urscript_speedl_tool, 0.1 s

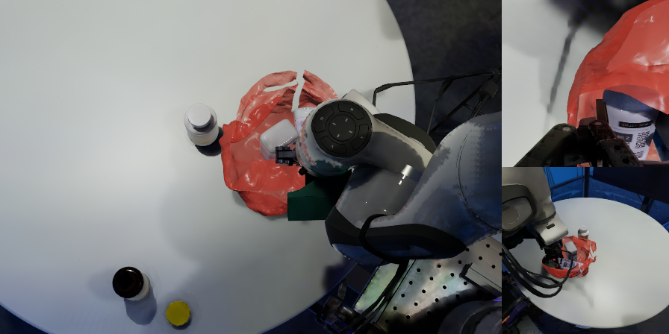R 105 1117 299, -1 99 16, -100 -1 -2, 43. Camera 1184, 0 97 25, 100 0 0

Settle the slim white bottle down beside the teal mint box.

speedl(in_tool([0.000, 0.000, 0.000, -0.03, 0.03, 0.01]), a=5)
rq_move(245)
